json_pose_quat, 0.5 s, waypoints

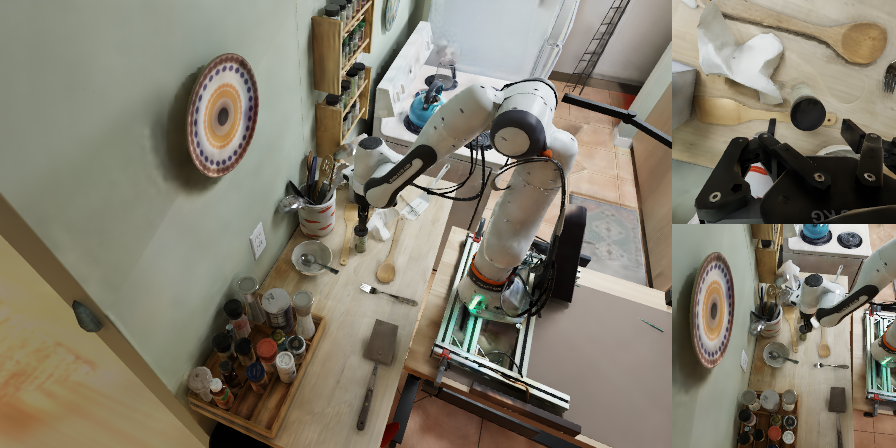R 435 -46 145, 2 -1 -100, -34 94 -1, 79. Camera 134 843 1193, 27 -60 -75, -91 -42 0
{"arm": {"position": [0.435, -0.046, 0.145], "rotation": [0.008, -0.171, 0.985, -0.006], "gripper": 0.079}}

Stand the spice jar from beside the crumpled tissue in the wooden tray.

{"arm": {"position": [0.435, -0.041, 0.093], "rotation": [0.001, -0.167, 0.986, 0.002]}}
